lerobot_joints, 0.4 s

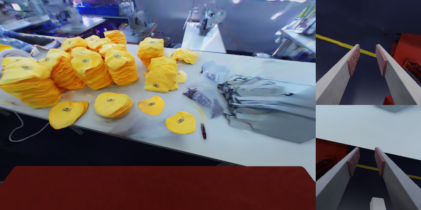R joints 115 33 -105 -99 122 97 -1, 194 -641 197, 1 0 -100, -1 -100 0, 29. L joints -85 -33 41 -116 -69 140 -5, 235 699 111, 0 0 -100, 10 -100 0, 30. Torso joints 560. Base. Head 0 51. Camera 113 1 581, 63 0 -78, 0 -100 0
{"right_j1.pos": 115.3, "right_j2.pos": 33.3, "right_j3.pos": -105.2, "right_j4.pos": -98.6, "right_j5.pos": 122.0, "right_j6.pos": 97.3, "right_j7.pos": -0.7, "right_grip.pos": 31, "left_j1.pos": -85.5, "left_j2.pos": -33.3, "left_j3.pos": 40.5, "left_j4.pos": -116.2, "left_j5.pos": -69.0, "left_j6.pos": 139.8, "left_j7.pos": -5.2, "left_grip.pos": 32, "t1.pos": 559.7, "forward.pos": 0.0, "left.pos": 0.0, "turn_left.pos": 0.0, "pan.pos": 0.0, "tilt.pos": 51.5}

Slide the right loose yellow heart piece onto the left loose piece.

{"right_j1.pos": 82.9, "right_j2.pos": 29.7, "right_j3.pos": -81.0, "right_j4.pos": -96.5, "right_j5.pos": 118.8, "right_j6.pos": 84.2, "right_j7.pos": 11.8, "right_grip.pos": 30, "left_j1.pos": -88.7, "left_j2.pos": -33.7, "left_j3.pos": 51.0, "left_j4.pos": -117.5, "left_j5.pos": -72.9, "left_j6.pos": 126.8, "left_j7.pos": 1.9, "left_grip.pos": 25, "t1.pos": 559.8, "forward.pos": 0.0, "left.pos": -0.1, "turn_left.pos": -0.2, "pan.pos": 0.0, "tilt.pos": 51.4}
